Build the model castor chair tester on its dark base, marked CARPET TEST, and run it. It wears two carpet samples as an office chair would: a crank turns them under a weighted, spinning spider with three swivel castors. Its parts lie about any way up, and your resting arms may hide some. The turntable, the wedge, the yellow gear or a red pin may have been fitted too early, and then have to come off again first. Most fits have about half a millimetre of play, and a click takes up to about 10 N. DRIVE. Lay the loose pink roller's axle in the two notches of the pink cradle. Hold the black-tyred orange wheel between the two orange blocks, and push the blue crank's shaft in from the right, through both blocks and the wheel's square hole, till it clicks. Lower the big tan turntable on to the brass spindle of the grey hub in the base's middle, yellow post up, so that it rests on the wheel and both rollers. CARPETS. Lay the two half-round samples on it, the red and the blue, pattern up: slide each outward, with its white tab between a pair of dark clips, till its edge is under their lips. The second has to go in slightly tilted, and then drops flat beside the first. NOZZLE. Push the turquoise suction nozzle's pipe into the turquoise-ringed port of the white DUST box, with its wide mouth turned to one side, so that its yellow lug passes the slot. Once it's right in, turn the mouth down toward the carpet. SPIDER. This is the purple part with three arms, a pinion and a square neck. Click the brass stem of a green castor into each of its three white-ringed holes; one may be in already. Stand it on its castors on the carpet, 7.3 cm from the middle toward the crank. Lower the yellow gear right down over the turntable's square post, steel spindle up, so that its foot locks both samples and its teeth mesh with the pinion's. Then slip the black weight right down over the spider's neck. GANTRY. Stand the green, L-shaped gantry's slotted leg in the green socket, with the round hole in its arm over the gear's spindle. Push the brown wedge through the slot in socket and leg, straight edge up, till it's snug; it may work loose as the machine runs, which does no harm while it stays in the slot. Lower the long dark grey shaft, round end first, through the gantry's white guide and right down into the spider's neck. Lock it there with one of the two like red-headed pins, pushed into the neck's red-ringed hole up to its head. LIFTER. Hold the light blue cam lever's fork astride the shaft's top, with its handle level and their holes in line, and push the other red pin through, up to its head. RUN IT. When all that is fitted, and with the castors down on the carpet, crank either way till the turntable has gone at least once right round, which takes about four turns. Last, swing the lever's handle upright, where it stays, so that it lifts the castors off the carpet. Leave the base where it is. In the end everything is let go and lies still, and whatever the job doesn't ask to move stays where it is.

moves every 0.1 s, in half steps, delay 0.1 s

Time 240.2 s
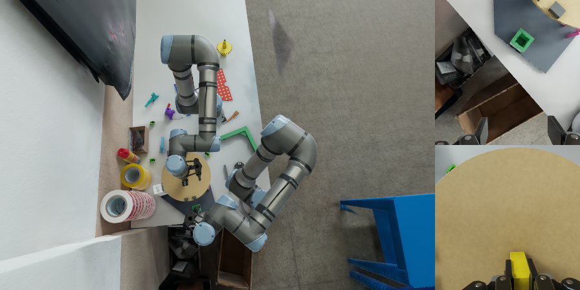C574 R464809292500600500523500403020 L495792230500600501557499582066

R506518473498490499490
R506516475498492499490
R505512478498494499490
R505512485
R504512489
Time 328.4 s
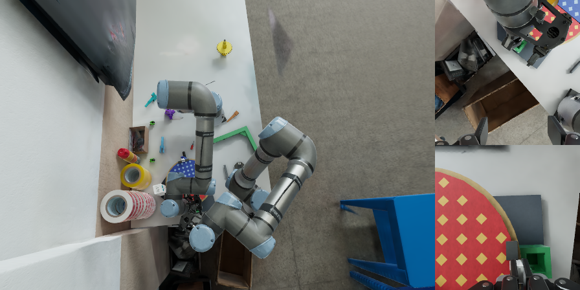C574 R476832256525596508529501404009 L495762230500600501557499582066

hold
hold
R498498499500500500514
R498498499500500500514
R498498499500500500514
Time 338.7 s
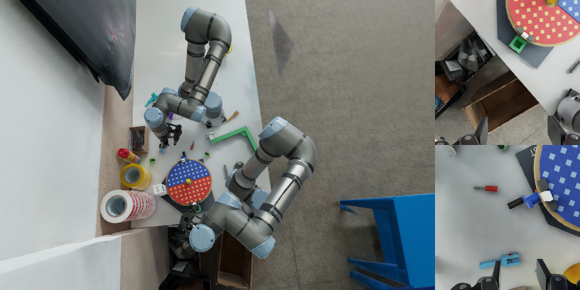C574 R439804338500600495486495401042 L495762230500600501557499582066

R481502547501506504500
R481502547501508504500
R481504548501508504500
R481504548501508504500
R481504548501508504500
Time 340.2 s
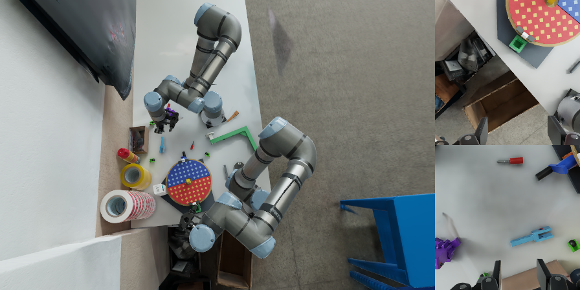C574 R430806358493600497475495403042 L495762230500600501557499582066

R480506544501506503500
R479508546501508504500
R481508547503508505500
R481508547503508505500
R481508547503508505500
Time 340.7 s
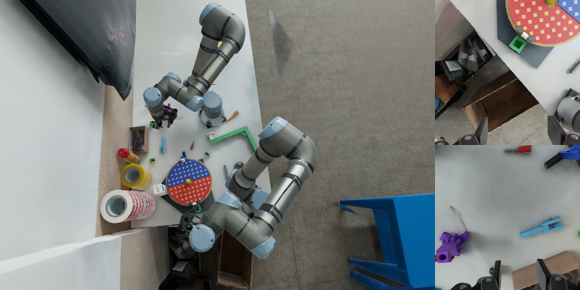C574 R427807365491600497471495404042 L495762230500600501557499582066

R481508547503508505500
R482508545501506503500
R482508545501506503500
R482510545501506503500
R481510547501506503500
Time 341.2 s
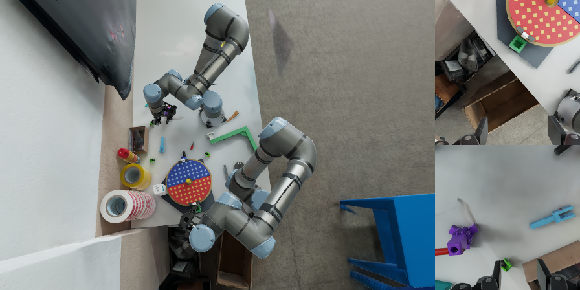C574 R425808371489599499468495405042 L495762230500600501557499582066

R481510547503508505500
R481510547503508505500
R481510547503508505500
R481510547503508503500
R482510545501506503500
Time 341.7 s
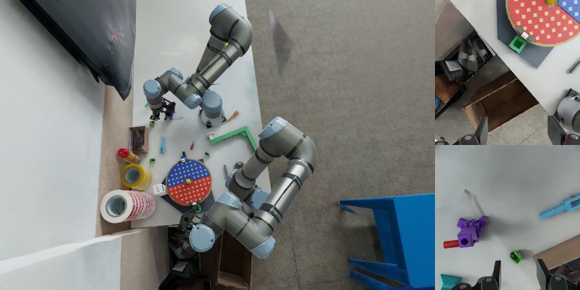C574 R422810378487599500464496407042 L495762230500600501557499582066

R482512545501506503500
R482514545501506503500
R482514545503508503500
R481514547503508503500
R481514547503508503500
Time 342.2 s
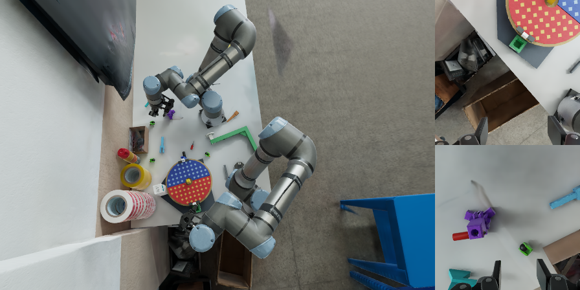C574 R419811385485599502461496408042 L495762230500600501557499582066

R481514547503508503500
R481514547503508503500
R482514545503506503500
R482514545503506503500
R482514545503506503500
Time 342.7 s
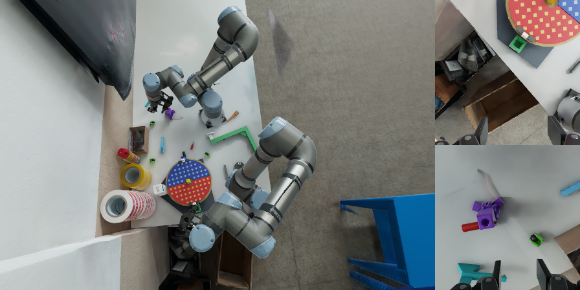C574 R417813391484599504458496409042 L495762230500600501557499582066

R482516545503508503500
R482516545503508503500
R484516545503508503500
R484516545503508503500
R484516545503508503500
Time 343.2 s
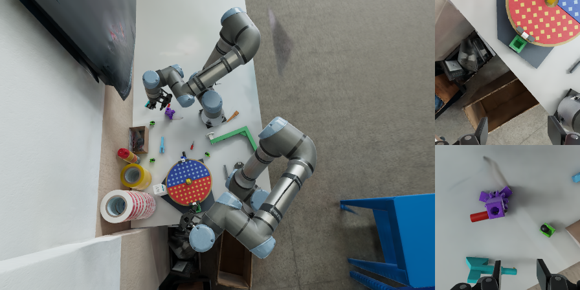C574 R414815398482598506454497411042 L495762230500600501557499582066

R482516543501506503500
R482516543501506503500
R482518545501506503500
R482518545503506503500
R484518545504508501500
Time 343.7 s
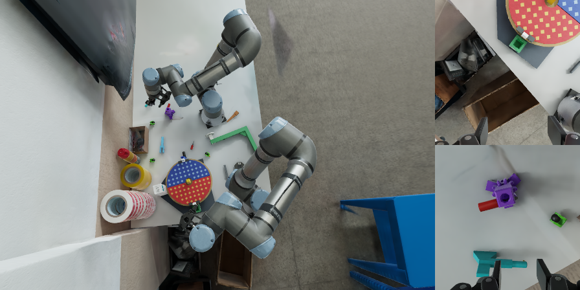C574 R411818404481598507451497413042 L495762230500600501557499582066

R484518545504508501500
R484518545504508501500
R484518545503508503500
R482518543503506503500
R485518541503506503500
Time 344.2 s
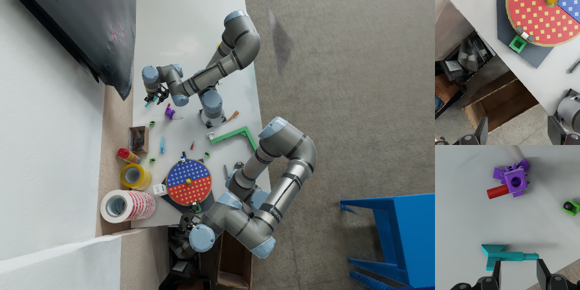C574 R409820411480597510448498415042 L495762230500600501557499582066

R486516538504506501500
R487516536504506501500
R488514532
R489512528
R490512526502504501500
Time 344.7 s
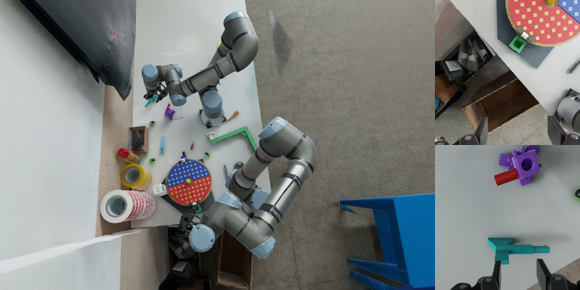C574 R407822416479597512445499416042 L495762230500600501557499582066

R490510524
R493510523
R494510519502504501500
R495508517
R495508515
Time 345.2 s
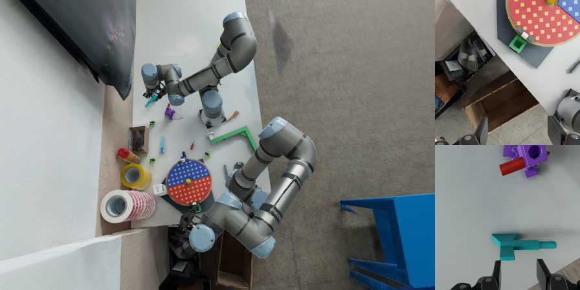C574 R405824419479597513444499417042 L495762230500600501557499582066

R495506515
R496506513
R496506513500502500500
R496506511
R497506510
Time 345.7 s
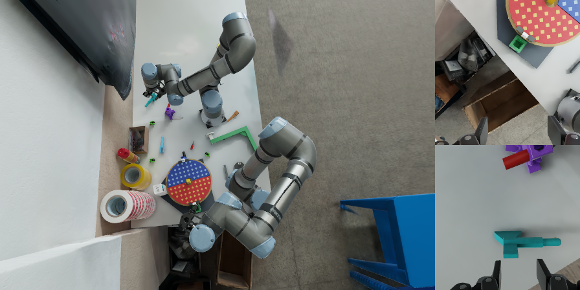C574 R405825421479597514443499418042 L495762230500600501557499582066

R497504510502502501500
R498504508
R498504508
R497504510
R497504510
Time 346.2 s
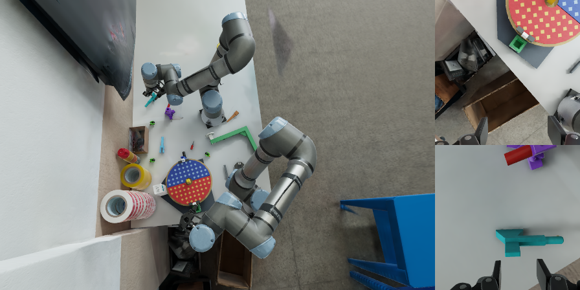C574 R404825423479597514442499418042 L495762230500600501557499582066

R497504510
R497504510500502500500
R497504510
R498504508
R498504506
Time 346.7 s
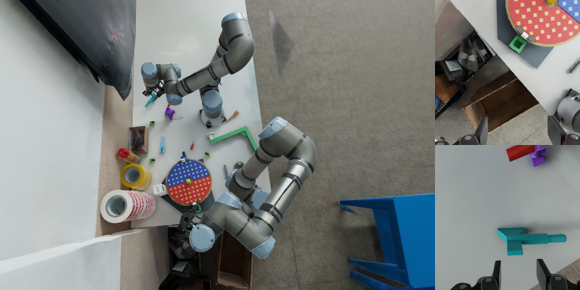C574 R404826424479597515442500419042 L495762230500600501557499582066

R499502504
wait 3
R497512503
R492524504
R492534506
R490542505
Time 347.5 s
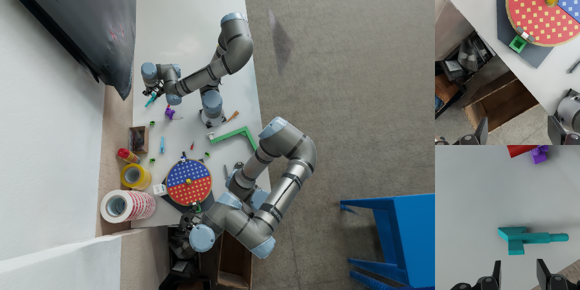C574 R403827425479597515441499419042 L495762230500600501557499582066

R492538506
R492538506
R492536506499500502500
R492536506
R492534504
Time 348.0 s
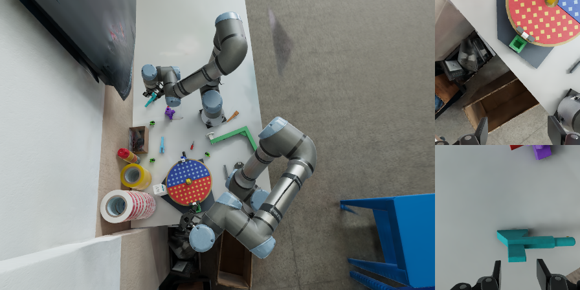C574 R402833426479597515441499419042 L495762230500600501557499582066

R494532505
R494528505
R497520503
R497518503
R497518503
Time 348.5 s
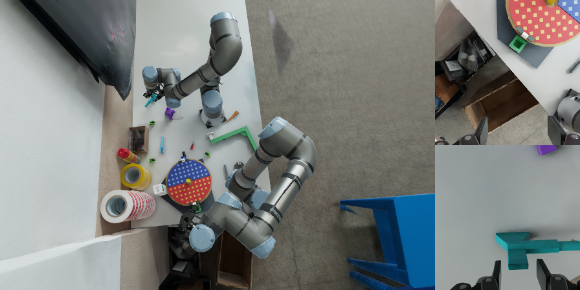C574 R401837426478596514441499419042 L495762230500600501557499582066

R497518503
R497518503
R497516501
R497514501
R497514501
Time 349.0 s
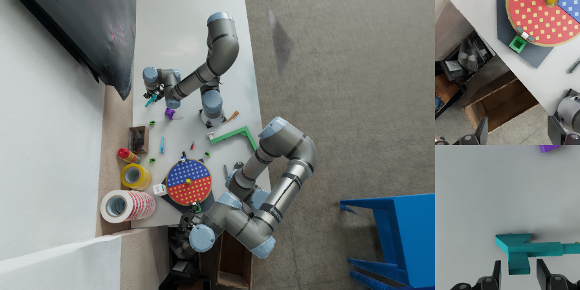C574 R400840427478596514441499419042 L495762230500600501557499582066

R497512501
R497512501
R497510501
R497510501
R497508501
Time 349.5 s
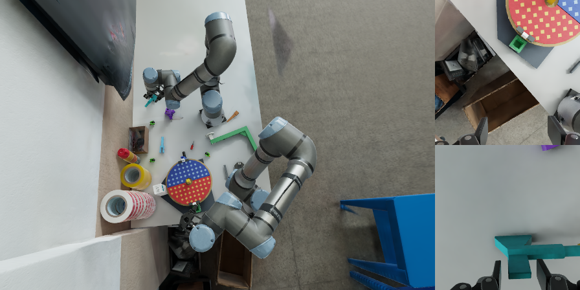C574 R400842427478596514441499419042 L495762230500600501557499582066

R497508501
R499508502
R499508502
R499508502
R499508502
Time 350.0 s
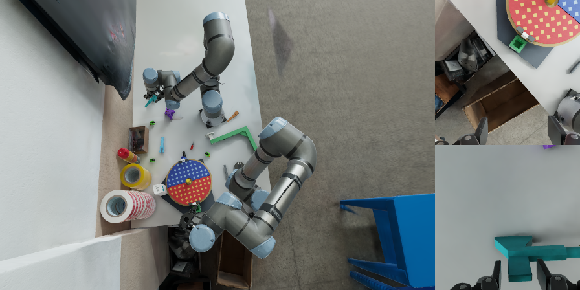C574 R399843427478596514441499419042 L495762230500600501557499582066

R498508499
R498508499
R498508499
R500506500
hold
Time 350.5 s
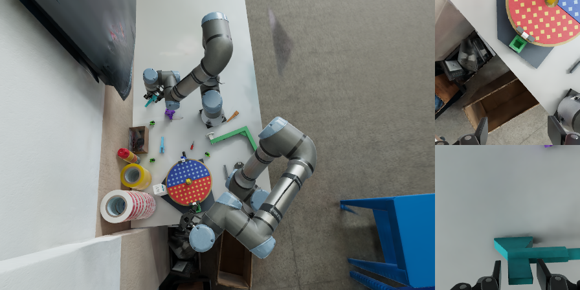C574 R399844427478596514441499419042 L495762230500600501557499582066

R500502500498498499460
R500500500498498499460
R500500500500498500460
hold
R498498499500500500466
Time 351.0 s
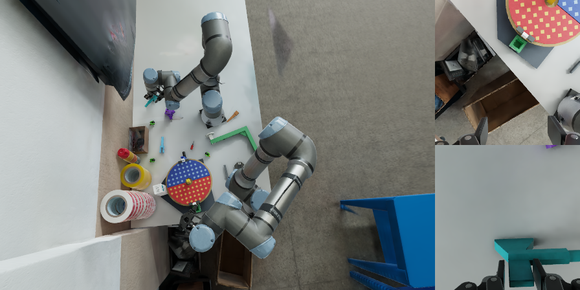C574 R399845427478597514442498419030 L495762230500600501557499582066

R498498499500500500475
R500500500500500500475
R500500500500500500475
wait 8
R500470500
R501442498
R508414475492506504490
R514398454487510507490
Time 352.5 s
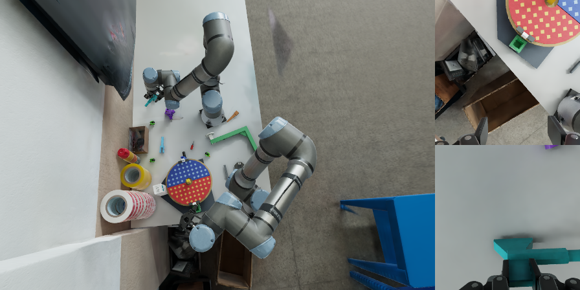C574 R399842427478597514442499419025 L495762230500600501557499582066

R517412445485510508490
R518430443485510508490
R517448447485510508490
R515460452486508506490
R514468454486508506490
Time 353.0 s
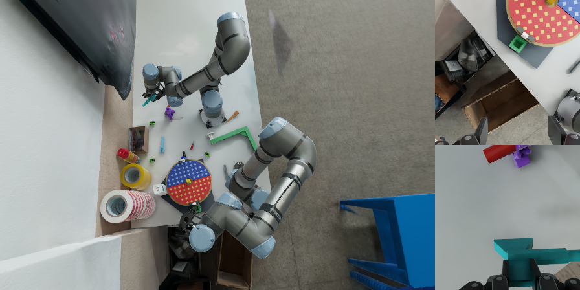C574 R402830420475597508438491422025 L495762230500600501557499582066

R516472457486508504490
R516476457486508504490
R515476459488508505490
R515478459488508505490
R515478459488506505490
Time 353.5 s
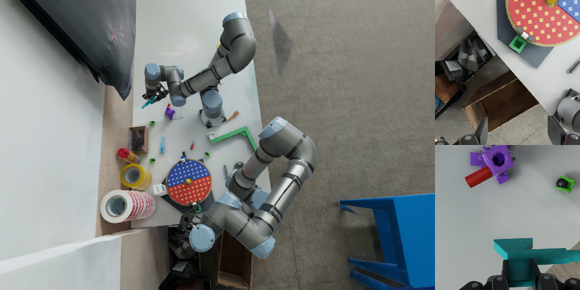C574 R404826414473596503435484425025 L495762230500600501557499582066

R515478459486506504490
R516478457486506504490
R516478457484508503490
R516478457484508503490
R516478457484508503490
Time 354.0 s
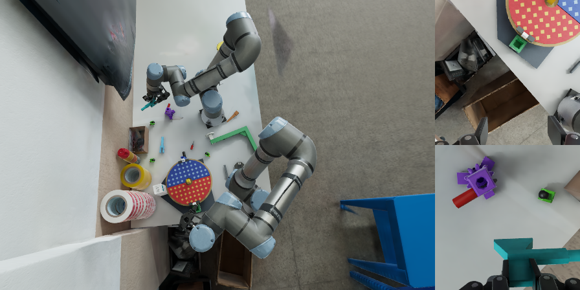C574 R406822407470596497433477429025 L495762230500600501557499582066

R515480459486506504490
R516480457486506504490
R516480457487506502490
R516480457485506502490
R516478457485506502490
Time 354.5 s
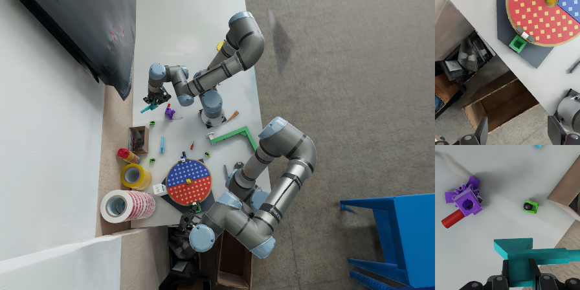C574 R408819401468594491431471433025 L495762230500600501557499582066

R516478457483508501490
R516478455483508501490
R516480455482508503490
R513482458485506502490
R513482458485506502490
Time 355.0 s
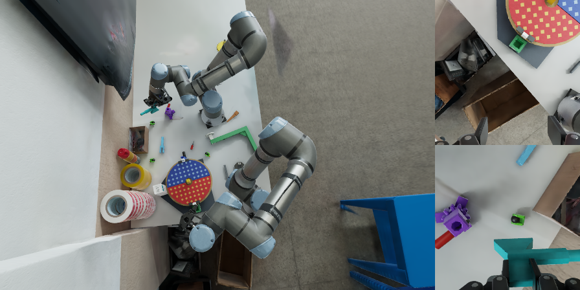C574 R410816395467593485429465438025 L495762230500600501557499582066

R513482458485506502490
R514480456483506501490
R516480455483506501490
R516480455483506501490
R516480455481506500490
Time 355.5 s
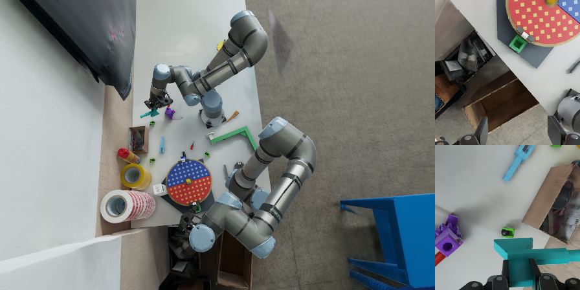C574 R412813388466591478427459444025 L495762230500600501557499582066

R514480454481506500490
R512484462485504500490
R512484462485504500490
R513484460484504499490
R515484459484504499490
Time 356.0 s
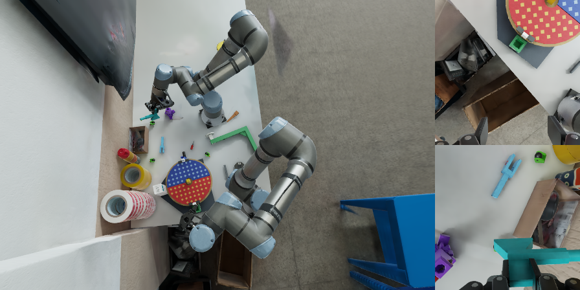C574 R414811382465589471426455450025 L495762230500600501557499582066

R516484457482504498490
R516484455482504497490
R516484455482504497490
R516482455482504497490
R516484455480504496490
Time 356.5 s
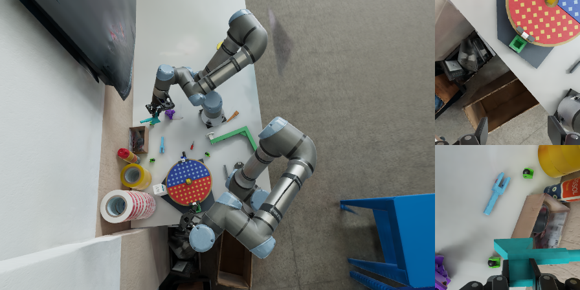C574 R416809376465587464425451456025 L495762230500600501557499582066

R517484453480504496490
R517484453480504496490
R517486453480504496490
R517486453480504496490
R517486453480504496490
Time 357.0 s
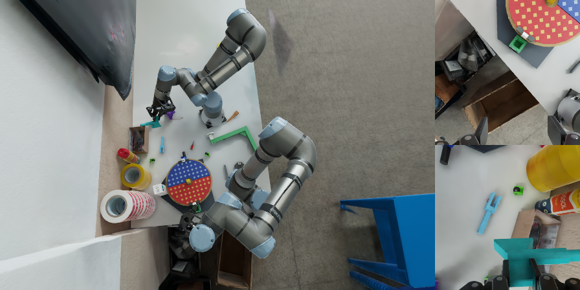C574 R419806369466583457423449463025 L495762230500600501557499582066

R516486457482502497490
R516488457481502494490
R516488457481502494490
R516488455481502494490
R517490453482502492490
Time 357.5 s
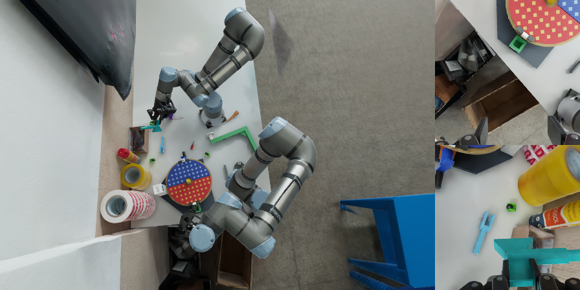C574 R421804362467579449421447469025 L495762230500600501557499582066

R517490453482502492490
R519492452480502492490
R517492459483502493490
R517494459483500493490
R518494457483500493490
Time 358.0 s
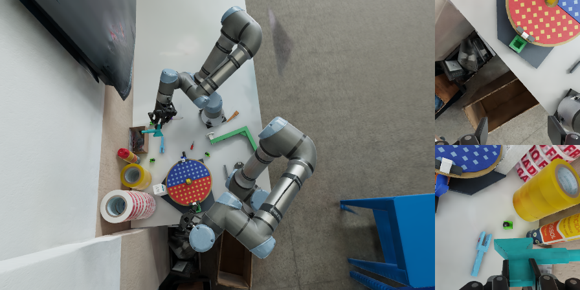C574 R423803355469575442419447475025 L495762230500600501557499582066

R518494455482500490490
R519496453482500490490
R519496453480500490490
R519496452480500490490
R517496459484500491490
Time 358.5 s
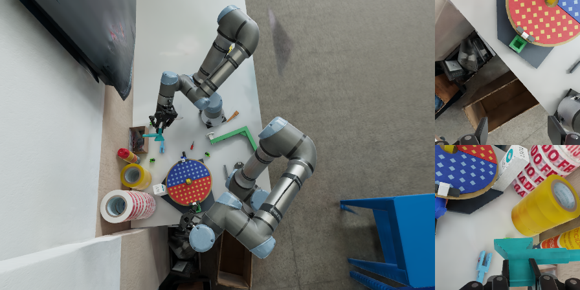C574 R426802349472571435416449480025 L495762230500600501557499582066

R517496459484498491490
R517498459484498491490
R518500457485498489490
R520500456485498489490
R521500454483498488490
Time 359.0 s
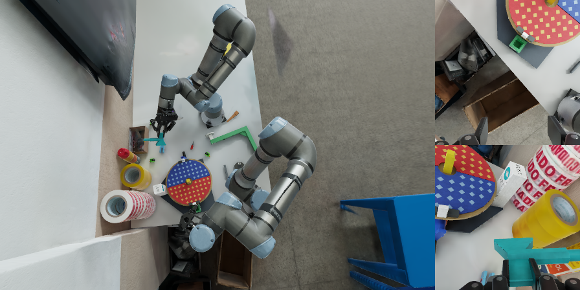C574 R428801342476566429414452484025 L495762230500600501557499582066

R521500452483498488490
R519500460485498489490
R519502460487498489490
R519502460487496488490
R520504458485496487490
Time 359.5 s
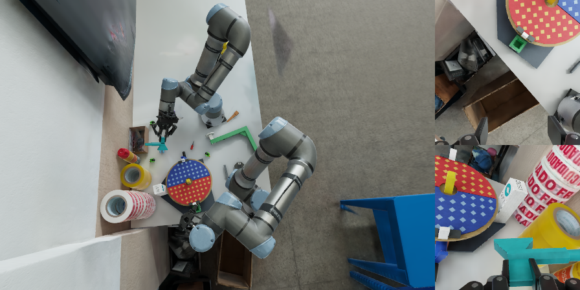C574 R431801336480561423411455487025 L495762230500600501557499582066

R522504457485496487490
R523504455485496487490
R522504457485496487490
R522506457485496487490
R522508457485496487490
